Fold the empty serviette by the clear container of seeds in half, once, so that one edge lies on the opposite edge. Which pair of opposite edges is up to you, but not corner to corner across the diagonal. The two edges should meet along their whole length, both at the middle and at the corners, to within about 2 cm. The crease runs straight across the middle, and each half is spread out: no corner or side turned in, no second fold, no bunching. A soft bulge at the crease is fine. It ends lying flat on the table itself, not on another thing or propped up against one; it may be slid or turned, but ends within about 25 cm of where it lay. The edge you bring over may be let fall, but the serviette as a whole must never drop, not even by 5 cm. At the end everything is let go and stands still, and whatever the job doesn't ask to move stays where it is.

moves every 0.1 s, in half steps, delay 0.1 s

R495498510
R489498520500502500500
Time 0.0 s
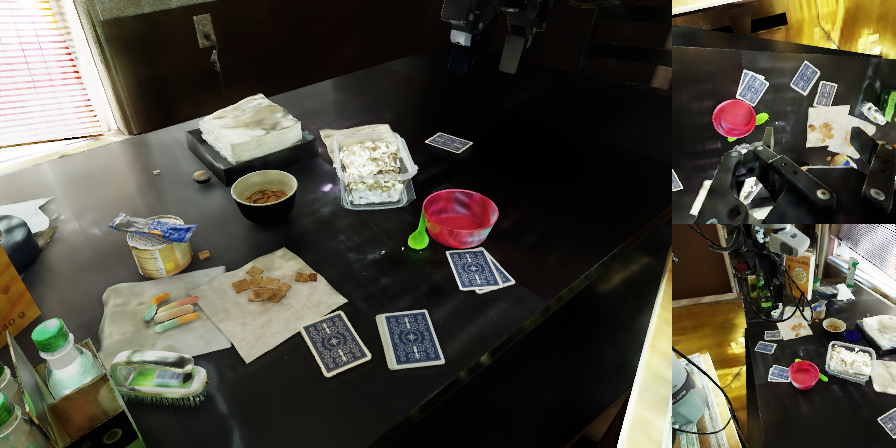C536 R537544369484598485424478438087e637451305

R475496551500508500500
R462494581500512500500
R449500624502518499491
R438506654502522496491
R435522678503524495488
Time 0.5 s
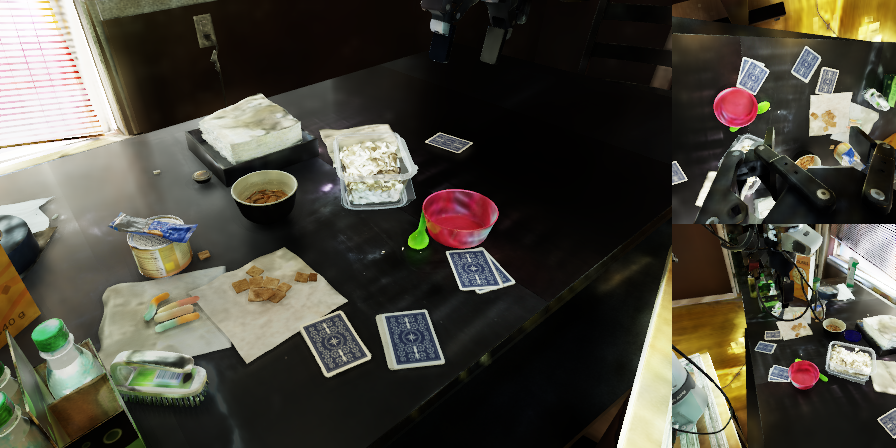C536 R532543381481597487421477443078e629449311

R436534691503526492495
R442550696502526490489
R451558696504526489494
R460570694505524490488
R467576693506524489494
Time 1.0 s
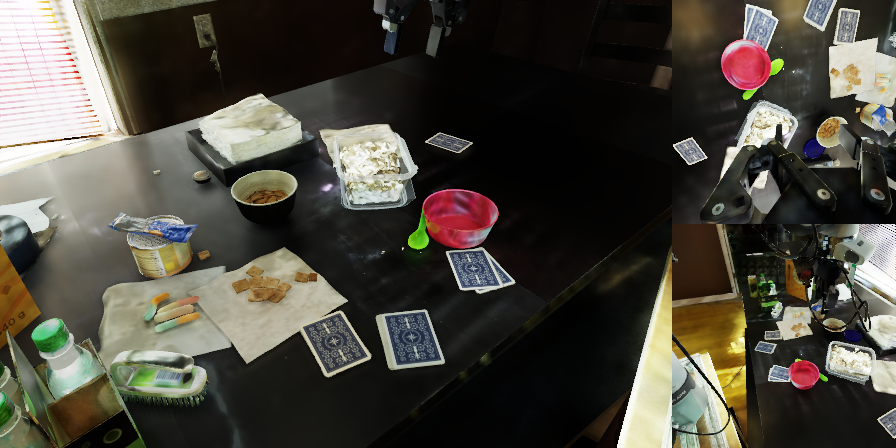C536 R523550414482598493413480455067e608447331

R477586687506524489488
R483592685506524489494
R492600679506522489489
R498606677506520489494
R505614670508520491490
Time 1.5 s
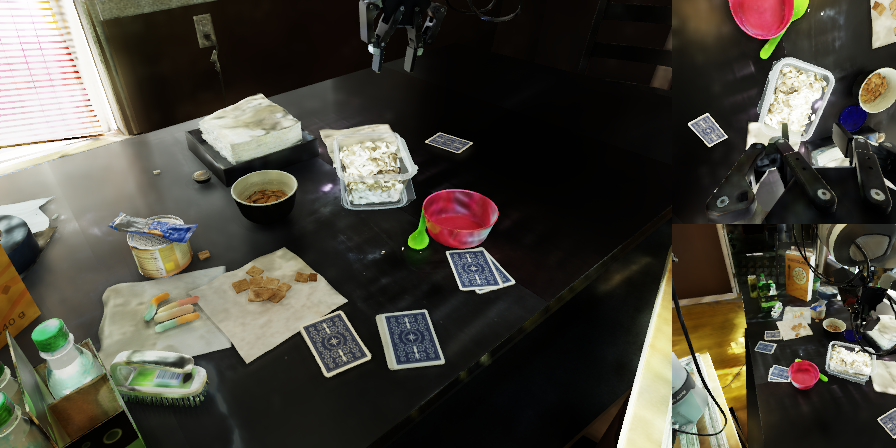C536 R522567445487599499407487466050e590456351

R511620665508520491495
R518628654508518491493
R522630648508516491500
R525624635508516493500
R527616625508514493500
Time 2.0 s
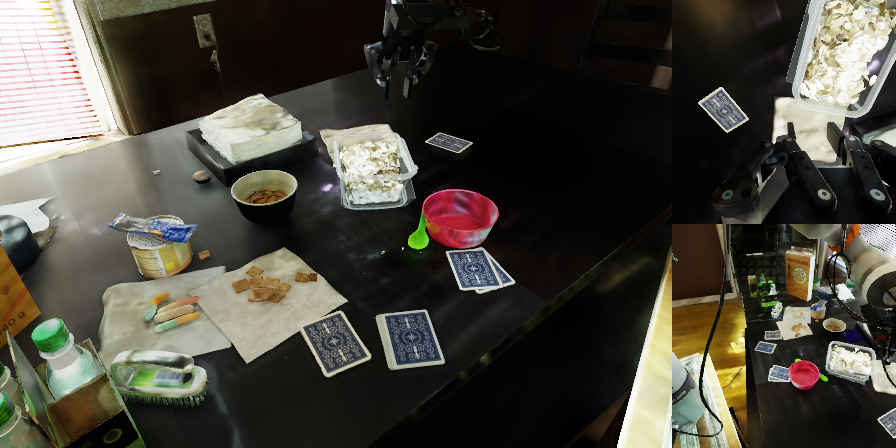C536 R528589471493600505403495474042e579472369

R525604605506514495500
R522594589506512495500
R515578569505510496500
R509568556504508499500
R503548540503506500500
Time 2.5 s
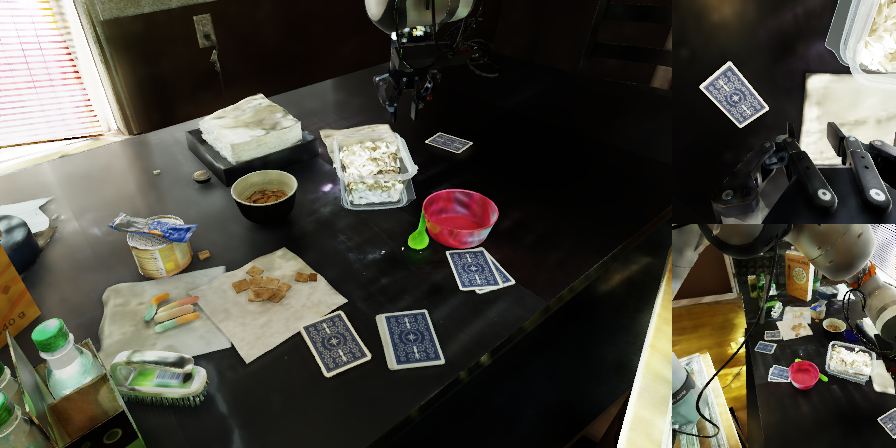C536 R534606485498600509402500479042e575486380

R501534531
R497520521
R498510515
R496504511
R497504508
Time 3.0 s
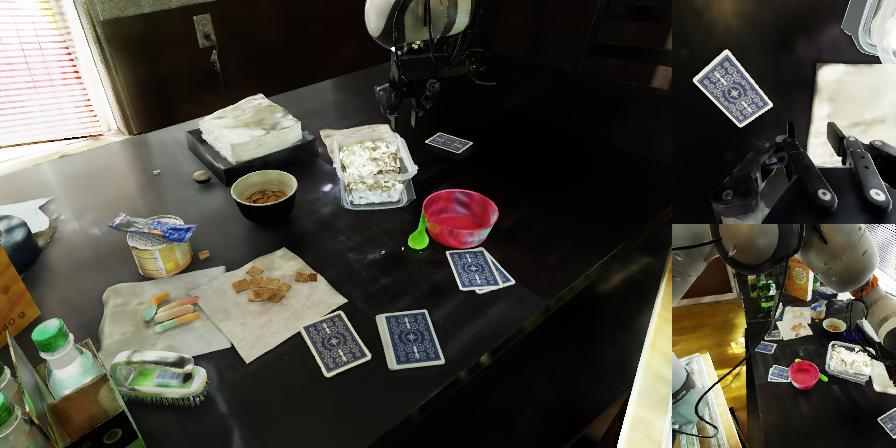C536 R534610488499600510402501479042e574491382

R498504507
R497506505
R498506504
R500504503
hold
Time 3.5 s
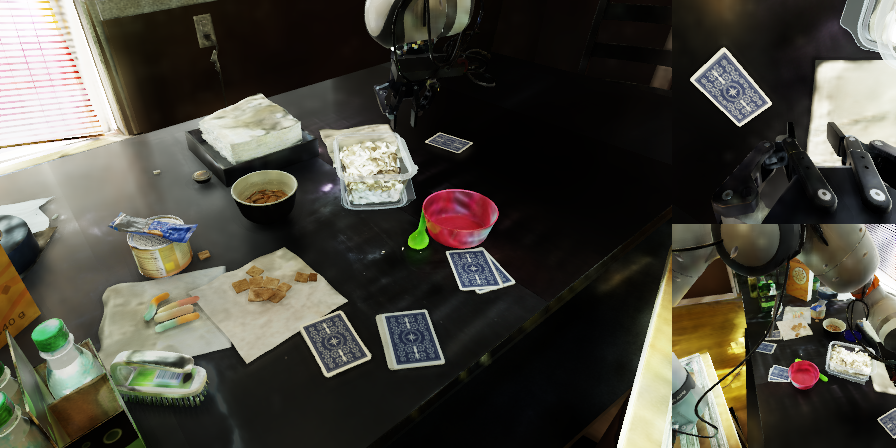C536 R534611488498599510402500481042e574491383

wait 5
R495504497
R490508498
R487512498
R483516499
R482516497
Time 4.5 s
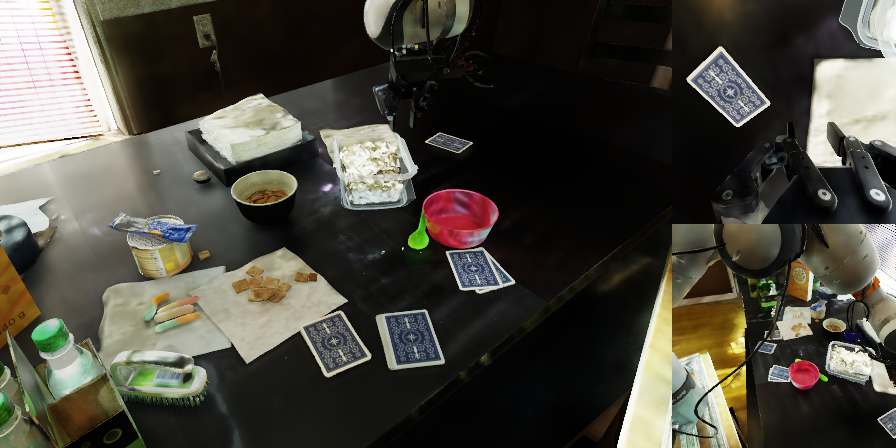C536 R533612489498600510402499481042e573493383

R480516499
R480516499
R480516499
R482514500
R486516499
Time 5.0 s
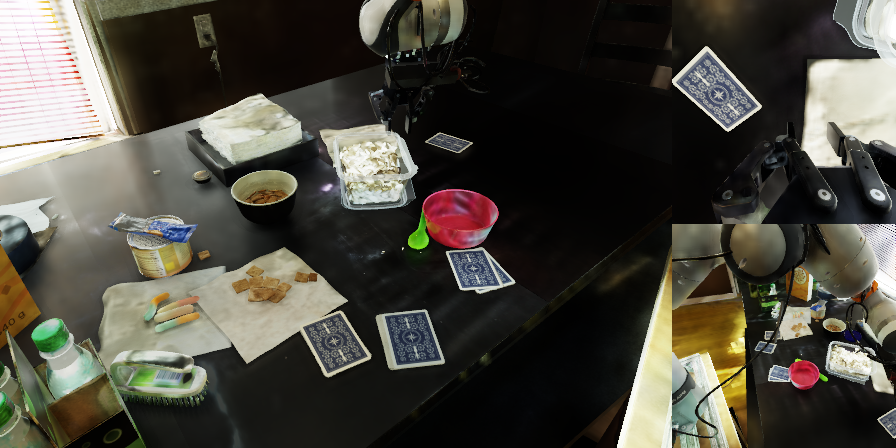C536 R531614488497600509402499481042e573495384

R490518501
R492520499
R494522500
R493522501
R494522502
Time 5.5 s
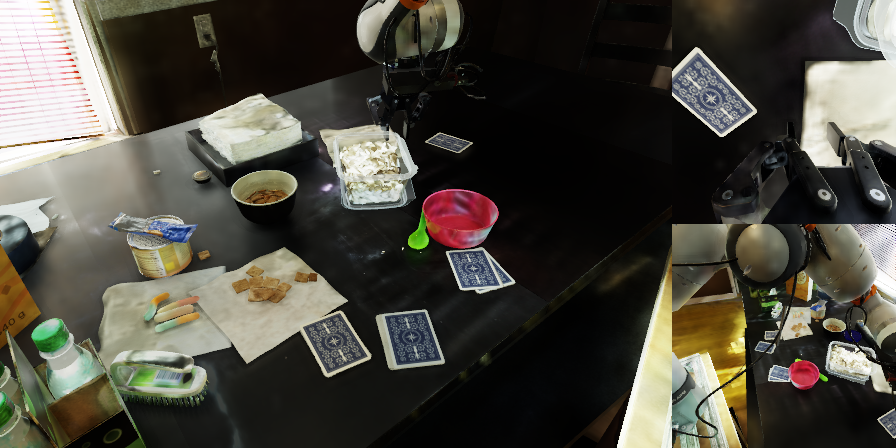C536 R530618488498600509402500481042e572497384

R494522502
R494522502
R494522502
R500500500500500500500
hold
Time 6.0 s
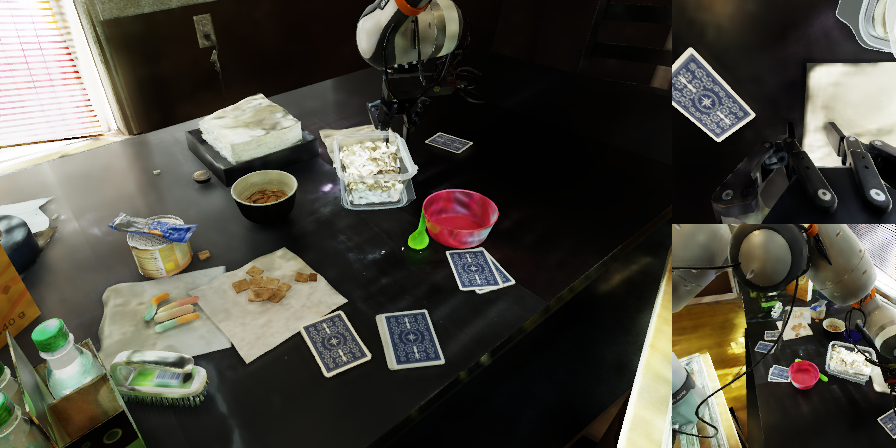C536 R530619488498600509402500481042e571499385

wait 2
R502500499500500500460
R500500500500500500460
R502502499500500500461
R503504497500500500470
R502504496499500498480
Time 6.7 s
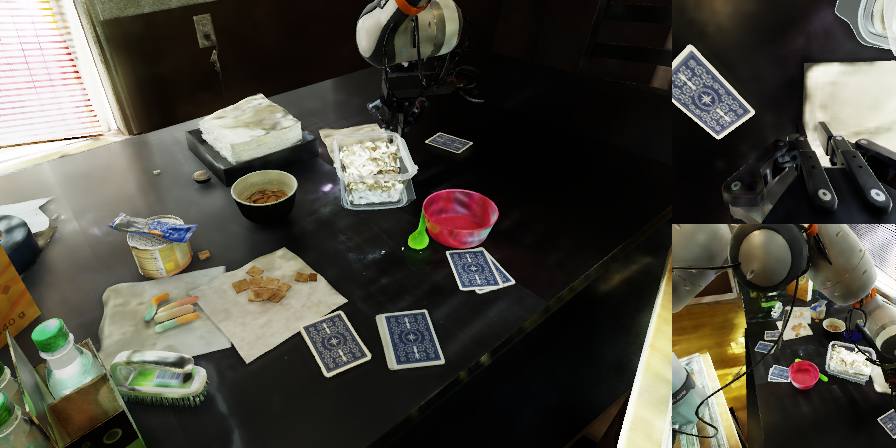C536 R530619489498600509402500482011e572499385

R500504494499500498489
R499504493499500498492
R498504494499500498492
R498504494499500498492
R498504494
R498504494
R498504494
R498504494
R498504494
R500504494
R500504494
R500504494
R500504494
R500504494
R500504494
R500504494
R502494496
R505484496502498499492
R510458499
R515430502
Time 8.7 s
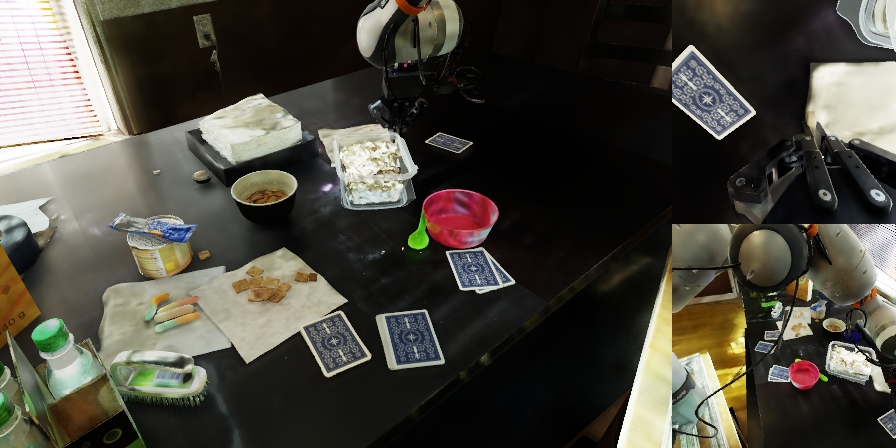C536 R530619489498600509402499482008e572497385

R520400504
R524376506
R513366499
R500368494
R468396485
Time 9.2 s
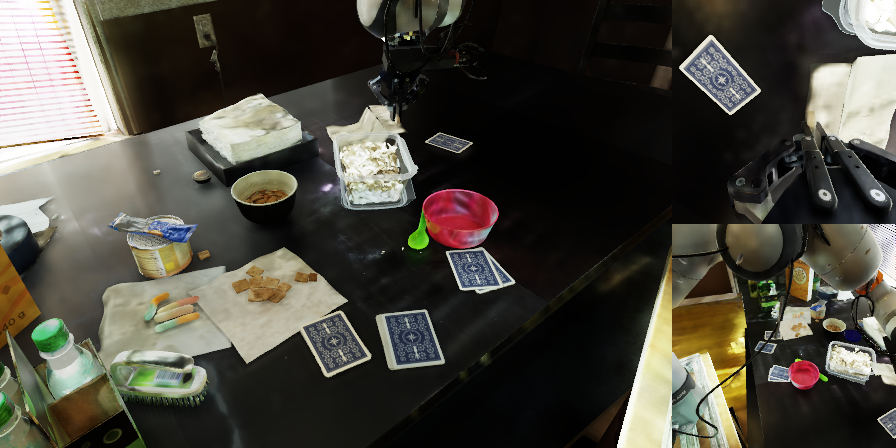C536 R529602491496599510402498482008e573492382

R443426480
R426470479500498494492
R420504485500498494492
R423532490502500493492
R426550501503500495492
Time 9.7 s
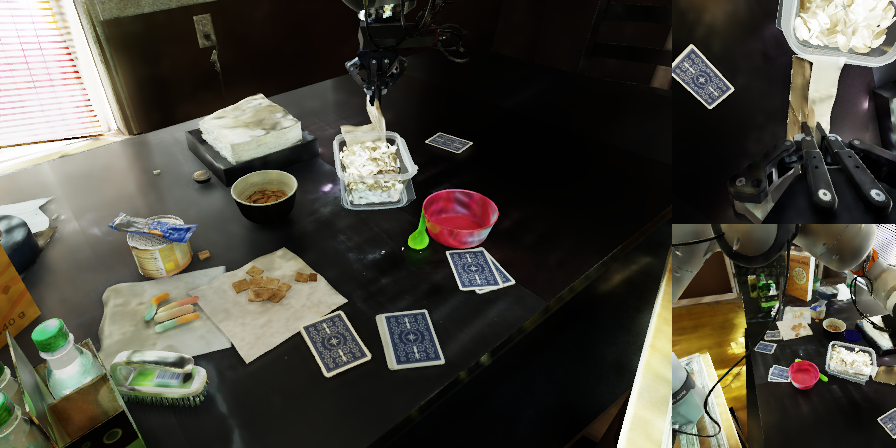C536 R515597485496600508402498481008e569491379

R426560503503500495492
R424560507
R426554509
R427548510
R442540513
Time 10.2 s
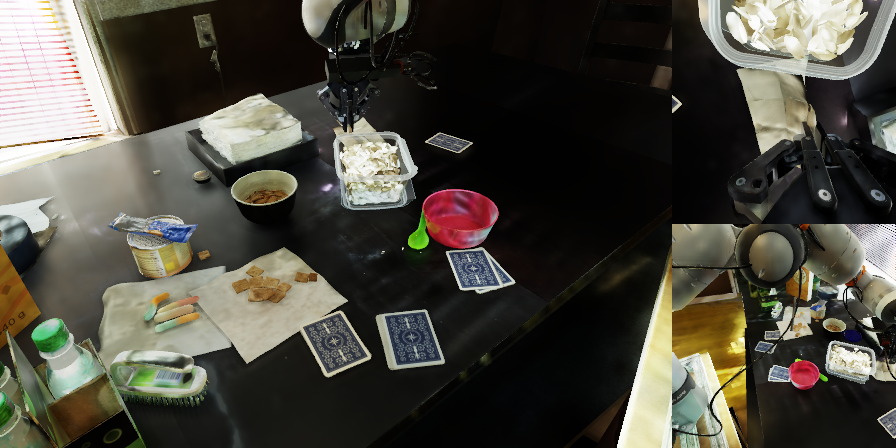C536 R500610481497600508402499481008e563503380

R455534515
R472522519
R484512522
R494498521
R499490520
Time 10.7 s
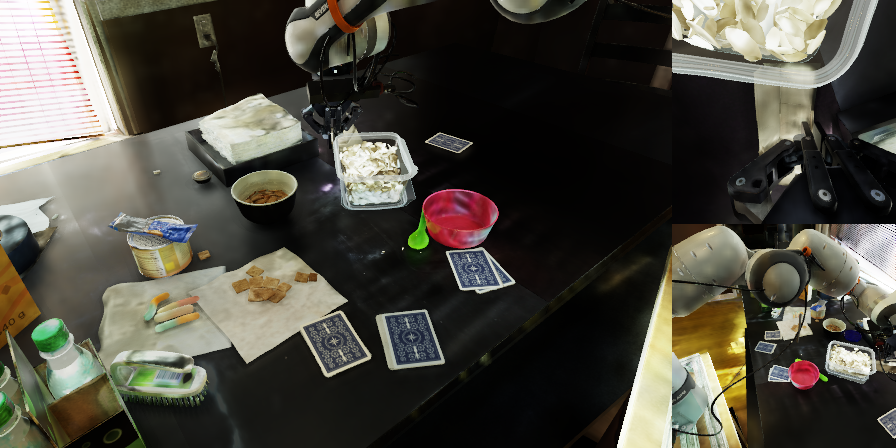C536 R494617481497600509402499481008e560513381

R503486519
R507484518
R509484516
R509486516
R507488515
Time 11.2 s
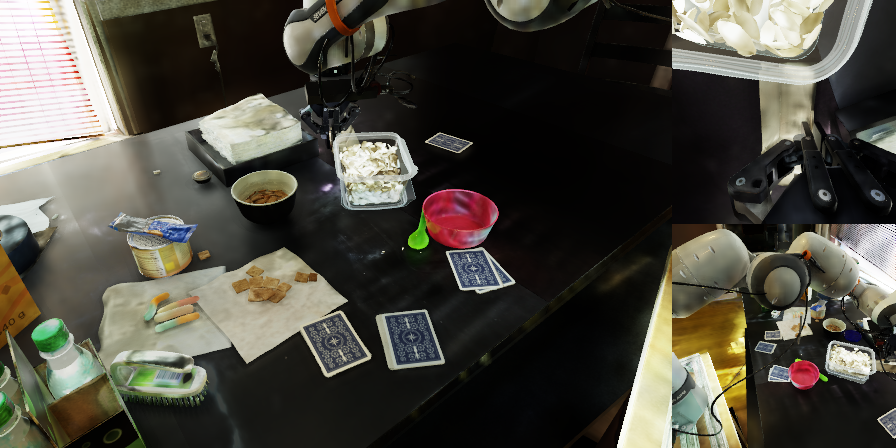C536 R494616482498600509402500481008e560515382

R504492510
R501498504
hold
R497502497
R497502497
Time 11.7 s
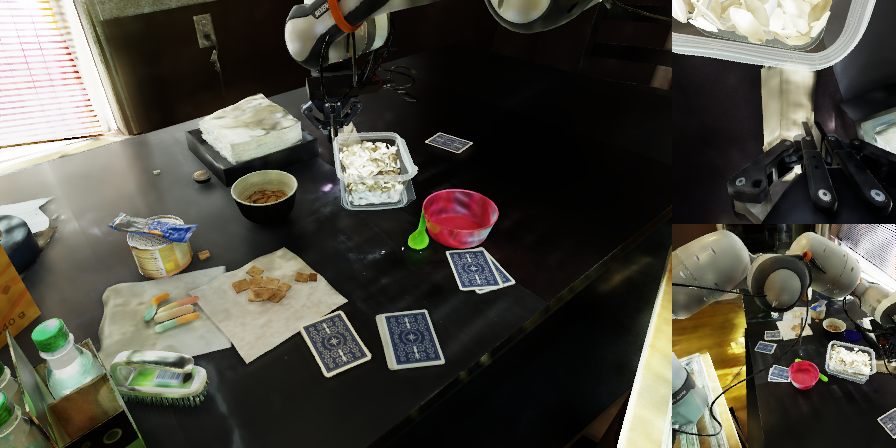C536 R494615484499600510402500481008e561515382

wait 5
R503494500
R504490502
R511478506
R519466513
R530458516
R540452518
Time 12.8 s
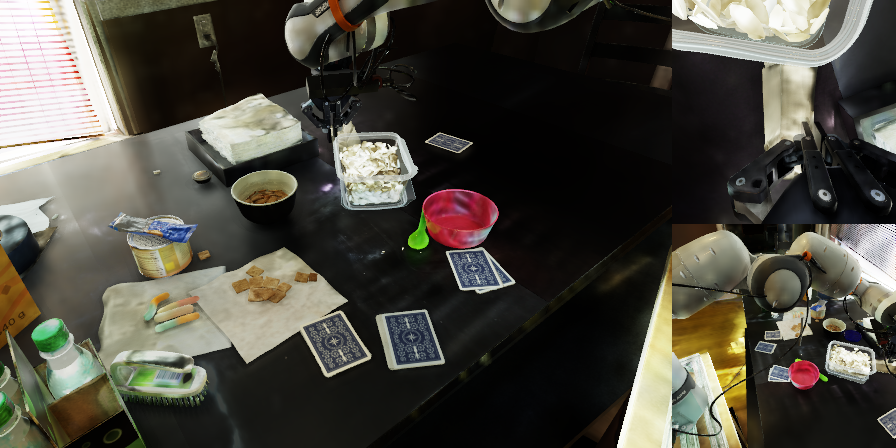C536 R495613485498599511402500482008e561514383

R544452514
R548456509
R547464502496496498492
R544472496496494498492
R536480490496494498492
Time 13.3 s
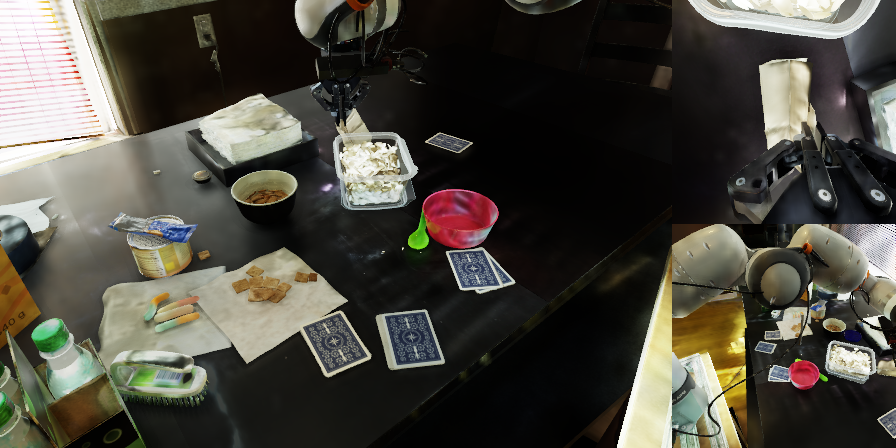C536 R500607490498599511401500483008e564511384

R529484488496494498492
R521488484496494498492
R518490484497494497492
R517492486497494497492
R515492484497494497492
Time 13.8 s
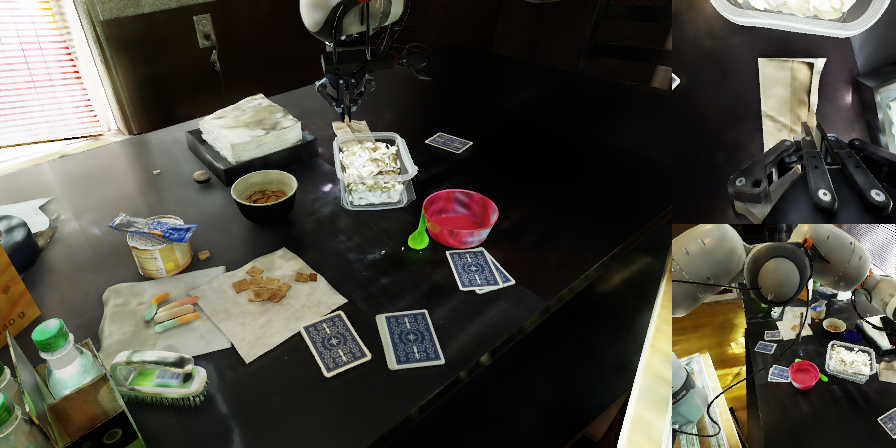C536 R502606490498599511401500483008e565509384

R514492485496494498492
R514492485
R514494485
R512500487
R508504488
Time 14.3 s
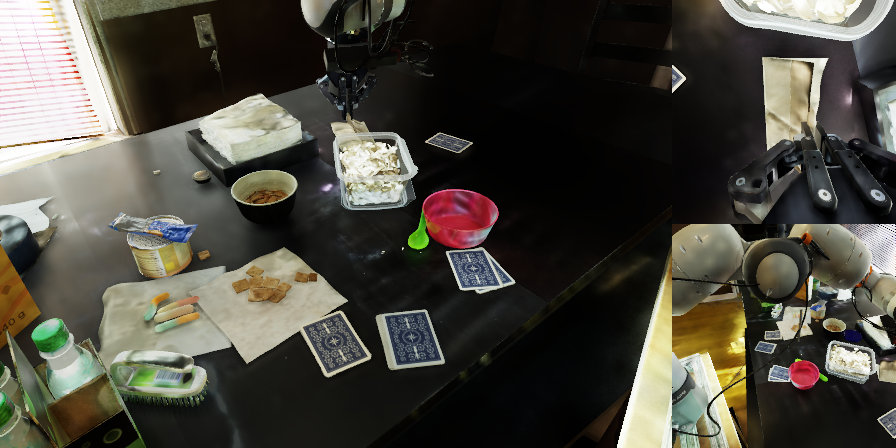C536 R504604489498599510402500481008e565507383

R503506492
R499506496
R497504500
R495502504
R497500505
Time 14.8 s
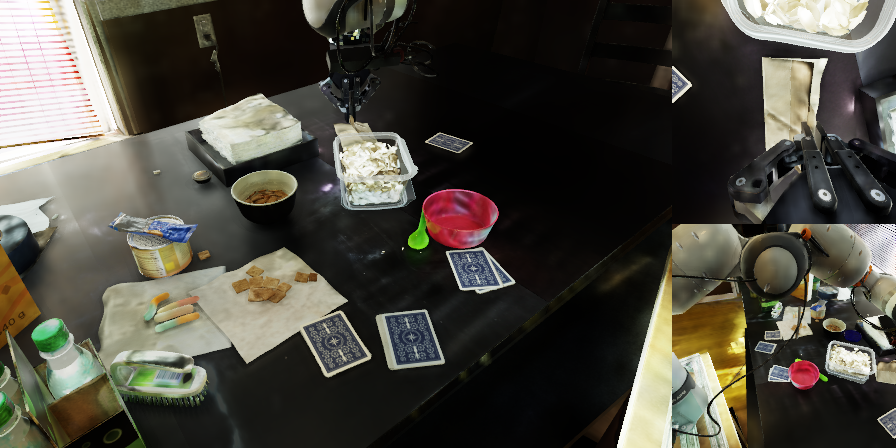C536 R505605487499600509402501480008e565505383

R497500505
R497500505
R497500505
R495500504
R495500504
